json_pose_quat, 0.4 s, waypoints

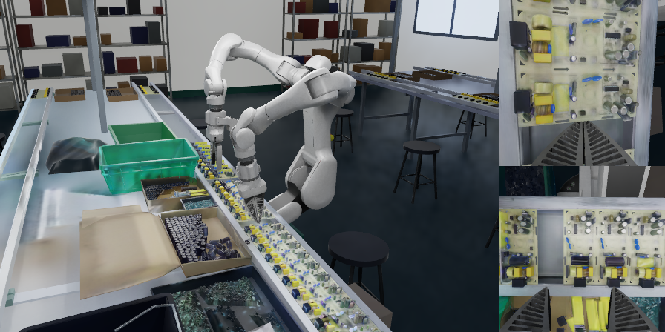R 415 -112 154, 3 1 -100, -1 100 1, 77. L 363 260 54, -17 1 -98, -98 0 17, 0. Camera 912 1686 826, -32 -88 -34, -94 34 0
{"right": {"position": [0.415, -0.112, 0.154], "rotation": [0.015, -0.006, 1.000, 0.003], "gripper": 0.077}, "left": {"position": [0.363, 0.260, 0.054], "rotation": [0.058, 0.705, -0.704, -0.065], "gripper": 0.000}}

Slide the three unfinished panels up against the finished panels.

{"right": {"position": [0.422, -0.136, 0.165], "rotation": [0.000, 0.000, 1.000, -0.001], "gripper": 0.090}, "left": {"position": [0.363, 0.234, 0.054], "rotation": [0.058, 0.703, -0.705, -0.065]}}
